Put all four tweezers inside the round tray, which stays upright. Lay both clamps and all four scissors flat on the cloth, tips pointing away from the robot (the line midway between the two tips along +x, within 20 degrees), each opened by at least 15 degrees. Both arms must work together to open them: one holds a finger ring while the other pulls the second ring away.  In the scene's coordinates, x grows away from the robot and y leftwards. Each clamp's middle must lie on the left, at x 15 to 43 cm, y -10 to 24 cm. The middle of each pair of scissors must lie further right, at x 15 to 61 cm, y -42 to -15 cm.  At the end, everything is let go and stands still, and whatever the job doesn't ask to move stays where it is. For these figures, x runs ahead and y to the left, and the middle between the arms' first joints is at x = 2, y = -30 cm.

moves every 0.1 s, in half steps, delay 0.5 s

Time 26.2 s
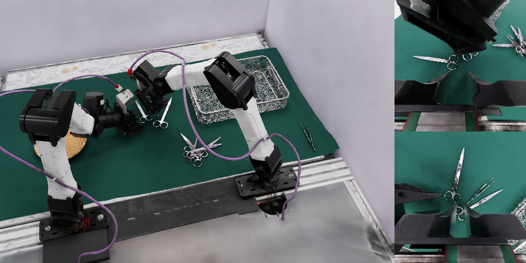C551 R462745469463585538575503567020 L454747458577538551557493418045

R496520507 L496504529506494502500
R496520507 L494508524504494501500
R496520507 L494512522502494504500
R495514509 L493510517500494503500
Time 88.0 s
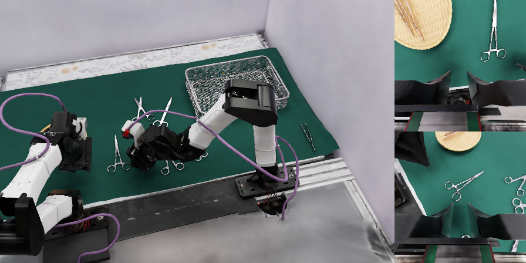C551 R451740415418548529534500594038 L415740405500589546600499503043

R490498484498492514500 L529504509506486500500
R491502486498492511500 L520500510507488501500
R492506488498494509500 L516498509507490501500
R492506488498494509500 L515496508507492501500
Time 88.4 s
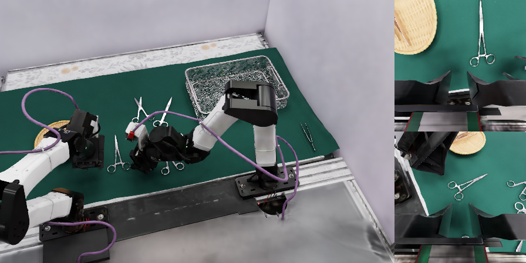C551 R451739413413543525528501596043 L423741408499588547600499505043

R492506488498494506500 L516498506507492501500
R492504488498494506500 L517500505506494500500
R492504488498494506500 L516500503506494500500
R494502489498494506500 L509498505506494500500
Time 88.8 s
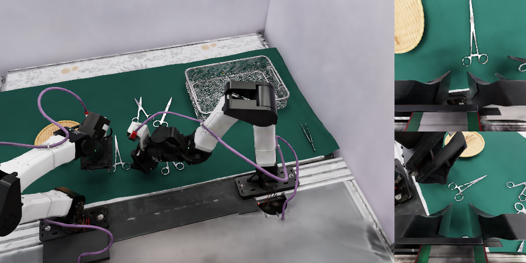C551 R451739413412540525528501596043 L428743408498588547600499506043

R494498489498494506500 L505496507507494501500
R494494492498496506500 L501496508506494502500
R494492495 L501496508506496502500
R497496497 L499496507506496502500
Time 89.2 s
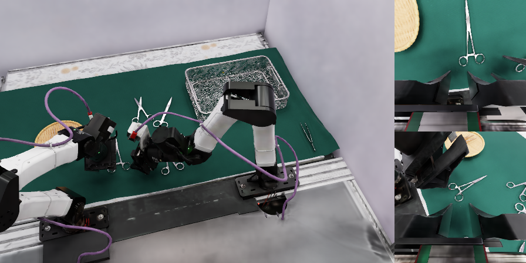C551 R451739413412540525527501596043 L431743408498588547600499507043

L499498507506496502500
L500498506
R503504500 L499498504
R503504500
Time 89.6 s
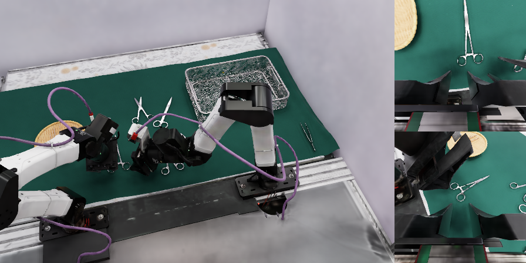C551 R451740412410538522525503597043 L432743407498588547600498508043

R503504500
hold
hold
hold
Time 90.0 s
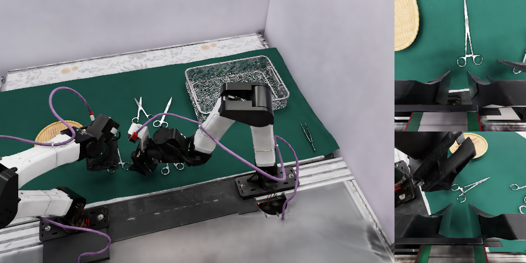C551 R450739412410537522525503597043 L432743408496587549600499510043

hold
hold
R482510508 L504508511
R470516513 L506516524
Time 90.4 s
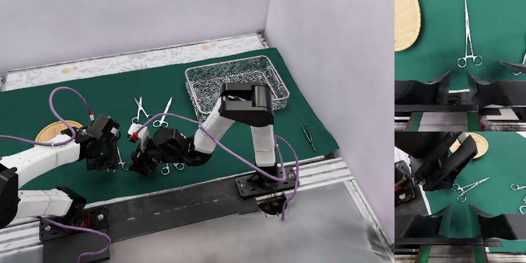C551 R450739412410537522524503597043 L431742409495587550599499510043

R466514515 L507516525
R458500514500500506500 L506520524
R458490511501498511500 L507520519
R458490514502500513500 L504522517
R461492514501500511500 L502526510
R467486513502500510500 L497524503
R475492513502500507500 L495528496494506500500
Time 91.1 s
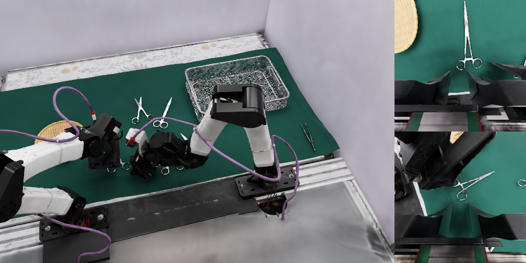C551 R450746412412542521525502597043 L432745411495587549599500511043

R482498511 L494534489493506502500
R485502511 L492538485493506502500
R488506511 L492538482493506502500
R491510511 L493534483493504502500
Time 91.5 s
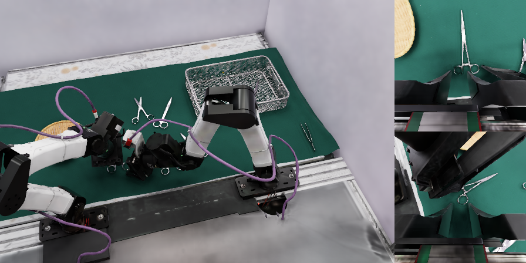C551 R446747412411540521524503597043 L434745414496586552599498512043

R494510510 L495528485493504502500
R494510510 L495524485493504502500
R496510510 L493522483493504502500
R496510510 L492522482492504503500
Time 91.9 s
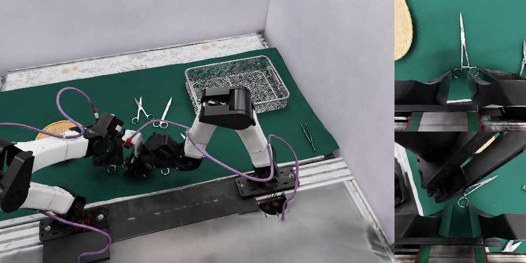C551 R444747412410538521524503597043 L434747415496585552599498512043

R496510510 L492522482492504503500
R496510510 L492522479492504503500
R498510509 L492518482492504503500
R502510504 L495512488494504500500
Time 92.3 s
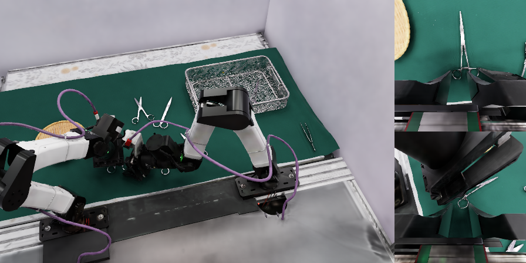C551 R444747412409536521524504597043 L434749416496585553599497512043

R504510501 L497508492
R506510500 L497508492
R506510500501500496460 L497508492
R506510500501500496460 L497508492
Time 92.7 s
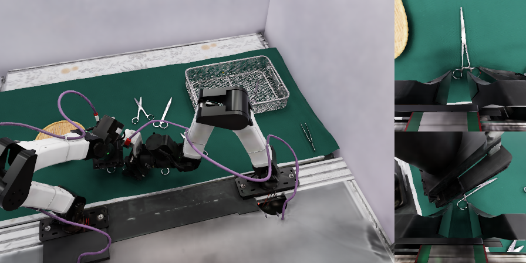C551 R443747413409535521524504597043 L434750415496586552599498511043

R506508500500500497469 L497508492496500502460
R505510497498498496472 L495508490496500502460
R505510497498498496472 L498508490496500499470
R504508495498498496472 L504508490494500498474
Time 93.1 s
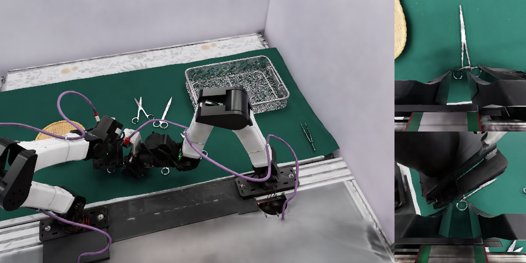C551 R443747414409536522524503597037 L434750415497586551600498510043

R504508495 L505508488494500498474
R504508495 L505508488494500498474
R504508495 L504508490
R505510497 L504508490
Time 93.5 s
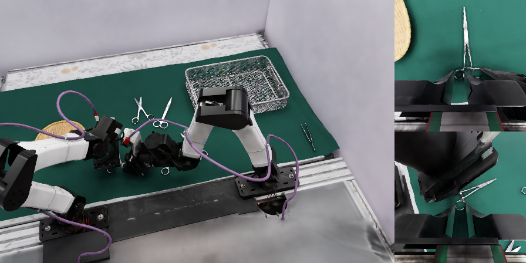C551 R443747414409536522525503597028 L432750415495585552600500510027

R504508495 L504508490
R504508495 L504508490
R511506499500490497490 L506506490
R519504503500480497490 L505506488
R529502509500464497490 L504506490
R538502515500454497490 L504506490
R535502509501462496490 L504506490
R533502508501464496490 L504506490
R530502508503466497490 L504506490
R530502511503466497490 L504506490
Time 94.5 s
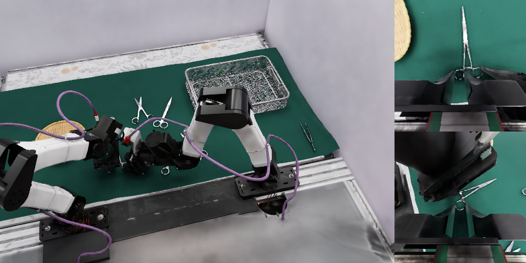C551 R443747415408536518521503598028 L432750415495585552600500510027

R527502505503474497490 L504506490
R523502504503476497490 L502506489
R523502504503478497490 L502506489
R523502507503476497490 L502506489
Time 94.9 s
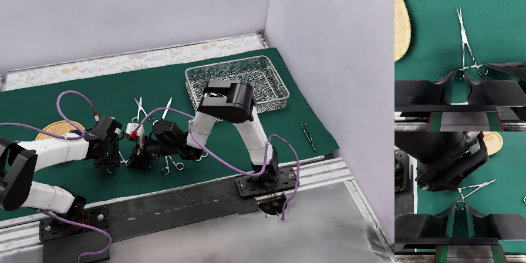C551 R446747417407536500502504600028 L432750415495585552599500510027

R520502504503482497490 L502506489
R516502503503484497490 L501506490
R514502502503486497490 L501506490
R513502501503488497490 L501506490
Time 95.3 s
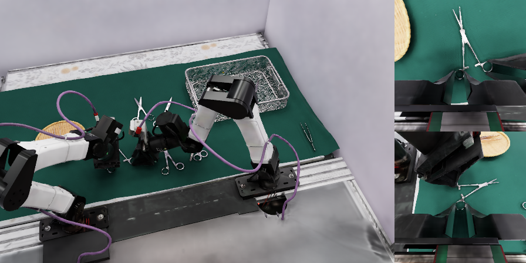C551 R448747419407536488489504599028 L432750415495585552600500510026

R511502499503492497490 L501506490
R508502497501496498515 L501506490
R508502497501498498515 L501506490
R507500495501498498514 L501506490
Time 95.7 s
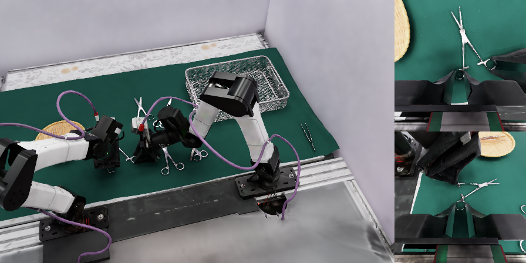C551 R450747421409536480480504598028 L432750415496585552600500509026

R507500501 L501506490
R506500502 L501506490
R506502505 L501506490
R505500504 L501506490
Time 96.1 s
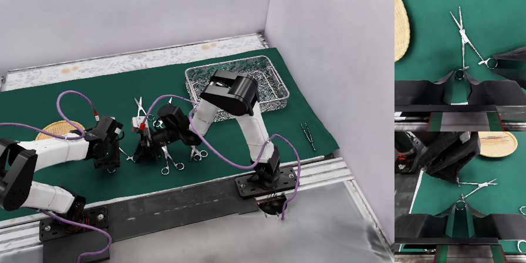C551 R450747421410536476476505597035 L433750415496585552600500509026

R506500502 L501506490
R506500502 L501506490
R506500502 L501506490
R506500502 L501506490
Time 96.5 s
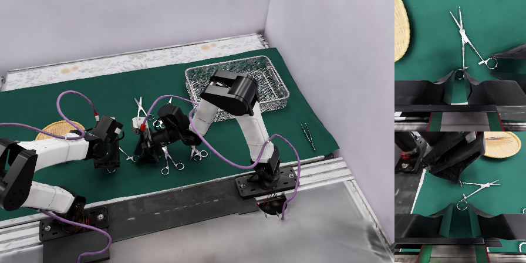C551 R450747420410536475474504597042 L433750415496585552600500509026

R506500502 L499506489
R506500502 L501506490
L501506490
L501506490
L501506490
L501506490
L501506490
L501506490
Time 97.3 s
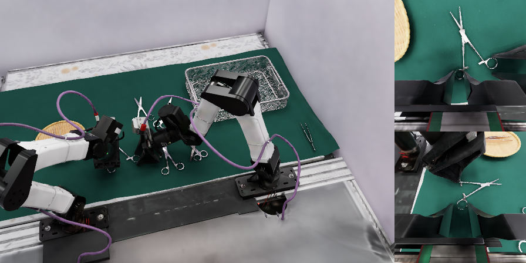C551 R451747420410536475475504597042 L433750415496585552600500509026

R490480505503500505500 L510484506507498492490
R485458508505500512500 L521462524519498485490
R475418513510500522500 L526432534524498481490
R464376516515500534500 L527402545530498481490
R470350516515498534500 L521412543526496486490
R468360515515496534500 L515430537519496490490
R481362513512496529500 L509452526515494495490
R488368511509494526500 L504464520511494496490
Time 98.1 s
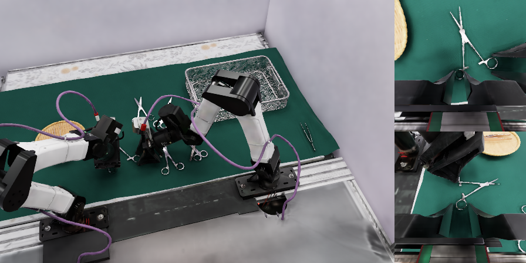C551 R452747421411538476476504597042 L434749415499585552600497508026

R508372521507500522500 L506464521511494496490
R522366533506504524500 L506464524514494496490
R516386527504502522500 L506464524514496496490
R516414522500512516500 L503472521511496496490
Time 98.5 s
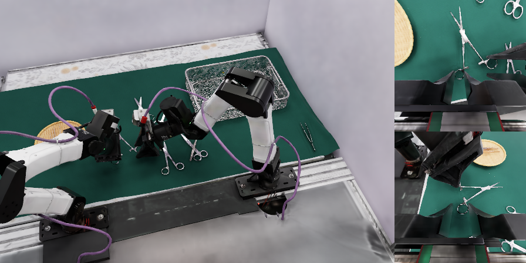C551 R452737422409535480478501598042 L436742418504581559599490507026

R515444513492520506500 L499484513506498500490
R530454526487530502500 L478488504
R543448545486540504500 L453486499
R543444551489538506500 L429488493497502503490
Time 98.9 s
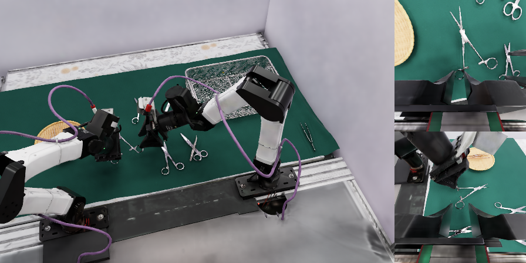C551 R457725426407534485484500599042 L437741419504580559599489508026

R542448555491536508500 L414494489493508505490
R534452549493532508500 L414506480489516506490
R516458533496520510500 L445518478486522507490
R516456533498520511500 L450522475486526504490
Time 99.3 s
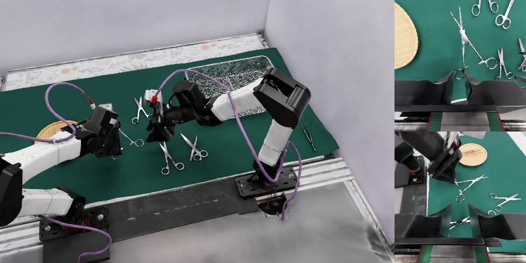C551 R463723428408538493495506600042 L436737421504578563599487509026

R518452537498520511500 L450522475486528504490
R527450545498526511500 L432520475487524502490
R514446539501520514500 L450518478490522502490
R514448536502520513500 L457514476492528501490
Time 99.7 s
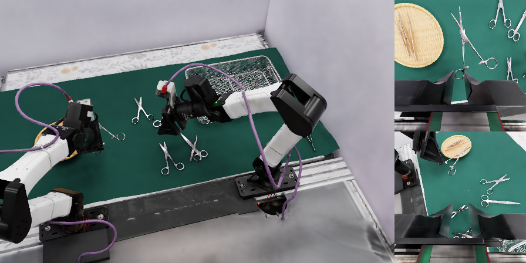C551 R473722435411544508515513598042 L421733422498576564598489517026

R517452539499520510500 L456512477493530499490
R526452547499524510500 L437510474493526499490
R514446542502518513500 L455506482494524498490
R511442542504518514496 L463504481496528499490
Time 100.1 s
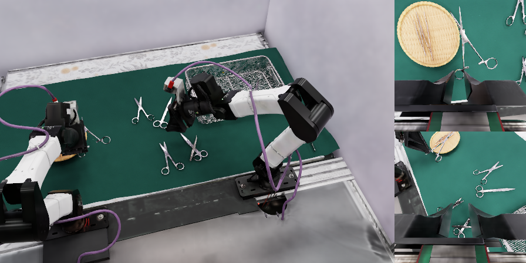C551 R480723439414549517528517594042 L408734420496579561598492517026

R511440545504520514495 L462504477497530497490
R519438554504526511500 L446506468497526497490
R505432549508520515500 L459506474498522496490
R503428551508518515500 L470504471500528497490
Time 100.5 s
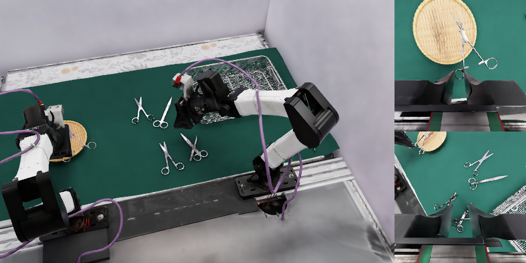C551 R488724443420554525541520589042 L397735416496582557599494516026

R504426556508520515500 L472504465501530496490
R514424566508524512500 L459504453500526494490
R502424558511518515500 L471504464500522494490
R504426556512518513500 L481504464502526494490
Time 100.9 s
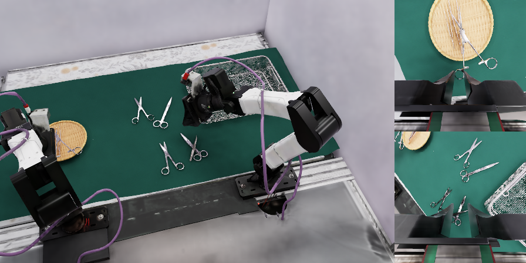C551 R496726446426560531553523582038 L386735411495584555599496514026

R508430558511520512500 L483504459504526495490
R516430567511526512500 L472504444504524493490
R505428563514520515500 L482504457504520493490
R508432563512520513500 L488518465505524494490
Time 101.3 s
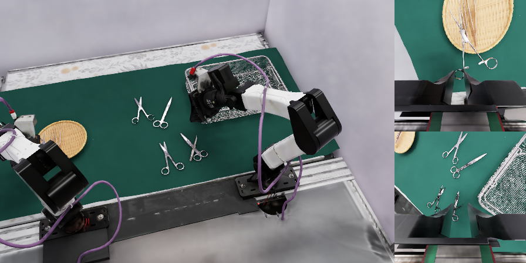C551 R502726450433565536563524574038 L376735404495585552599499511026

R513434564511522509500 L491532468508524494490
R519434572509526508500 L485542460507522492490
R531438583506532505500 L490556469508518494490
R542448585503536503500 L499564492510518495490
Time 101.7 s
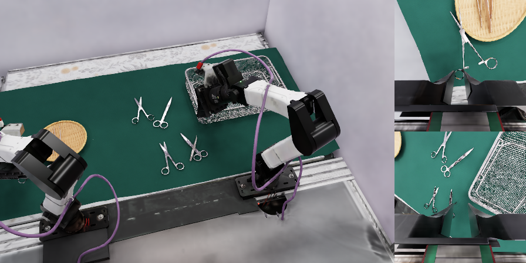C551 R509725453441570541572524565038 L368735395495587550600500509026

R529452573506528505500 L508550509513518498490
R532452576506528502500 L519548514514514493490
R536452580506530500500 L524540515514510493490
R526450579509526502500 L526532515514508491490
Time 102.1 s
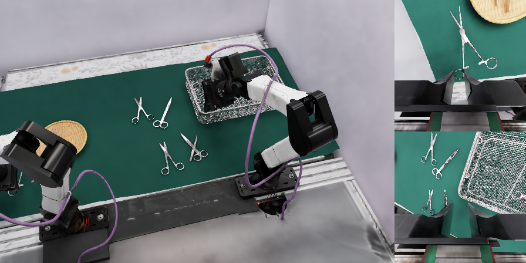C551 R516723458449573545581524554038 L363740387498588547600500505026

R538452584510530501500 L529532515514506491490
R542454582506532500500 L531530514512506489490
R532454579509528502500 L533528513513506488490
R540454588508532499495 L533524513512506486490
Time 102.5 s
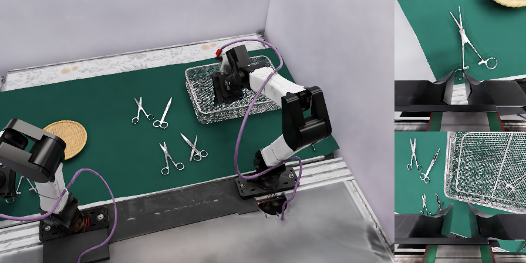C551 R525723463461579547590522538038 L360745385498589546600502500026

R544460586508532497495 L533520513512506486490
R535458581510528498500 L533518513512506486490
R545460588510532498500 L535518512513506488490
R549462586507534495500 L535518512513506488490
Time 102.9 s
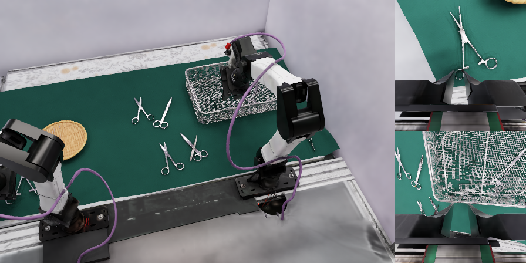C551 R534723469473584547596519522038 L359747385497588547600504500026

R539462582510528498500 L532516512511506488490
R548464588510534495500 L522508511508504491490
R554468584507536492500 L512502508505502494490
R552468586504544490500 L509500505503502497518
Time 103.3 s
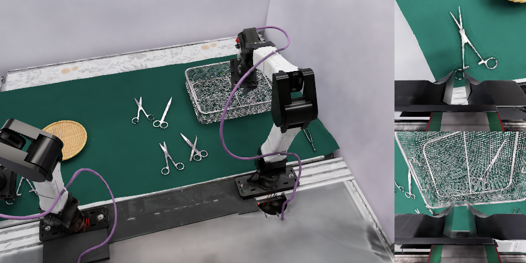C551 R542722474485588544599514506033 L359748385497588547600503500026

R546472583503548487500 L507500501501500498518
R536494569507536492500 L506500500500500497517
R531508562511522496500 L504500498
R526516558516512500500
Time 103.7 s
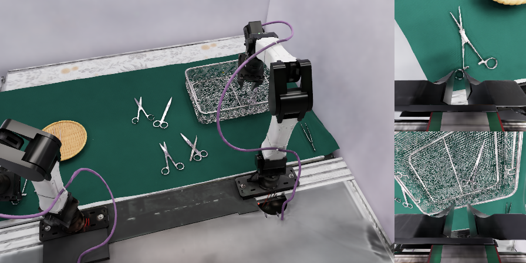C551 R550722480496592540599508490033 L362750386502586551600499498026

R524514561520508502500
R515514564523504501500
R510508565523500501500
R504506565524500503500
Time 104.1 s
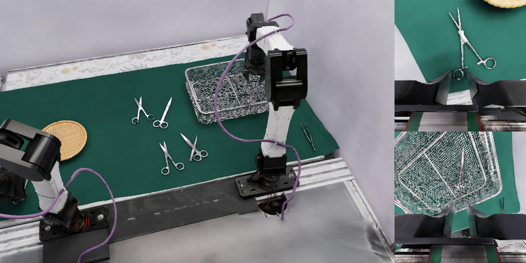C551 R557722485510594532596500472033 L363750387503585552600498497043

R501504562524500503500
R501506559523498501500 L496498499
R498508560523498501500 L496498499
R498508560523498501500 L496498499
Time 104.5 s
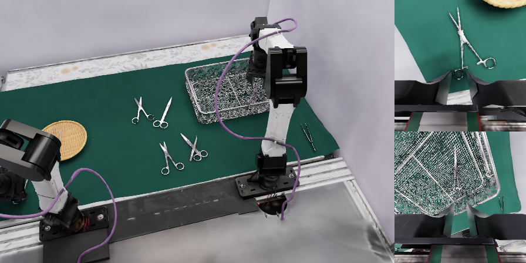C551 R561726485512595530595498468033 L363750387503585552600498497043

R499504558523498501500 L496498499
R499498558523498501500 L496498499
R498492560523498501500 L496498499
R498490560523498501500 L496498499
